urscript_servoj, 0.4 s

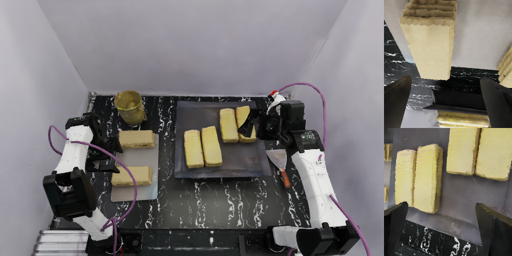R joints 5 80 86 -49 -18 15, 354 -209 288, 68 37 -64, 14 -92 -38, 88. L joints 12 102 86 -82 4 -81, 293 317 130, -10 -11 -99, 99 6 -10, 88. Camera -82 31 985, 53 -2 -85, 0 -100 3
servoj([0.0948, 1.3975, 1.5016, -0.8505, -0.3205, 0.2669]) # right
rq_move(0) # right
servoj([0.2112, 1.7721, 1.4994, -1.4261, 0.0691, -1.4133]) # left
rq_move(0) # left

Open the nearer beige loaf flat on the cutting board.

servoj([0.3299, 1.7044, 1.2677, -1.2656, 0.2295, -1.2619]) # left
